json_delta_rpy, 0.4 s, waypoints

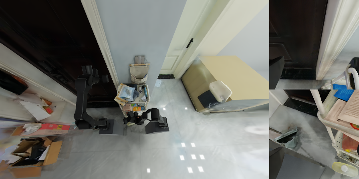R 112 73 156, 46 56 -69, 53 -80 -30, 86. L 356 296 573, 74 1 -67, 2 -100 1, 86. Camera -107 -1 1094, 53 -2 -85, -4 -100 0

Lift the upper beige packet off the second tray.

{"right": {"position": {"x": 0.1, "y": -19.8, "z": -38.1}, "rotation": {"roll": 0.6, "pitch": 2.0, "yaw": -3.0}}, "left": {"position": {"x": 0.2, "y": 0.2, "z": 0.2}, "rotation": {"roll": 0.0, "pitch": -0.1, "yaw": 0.0}}}
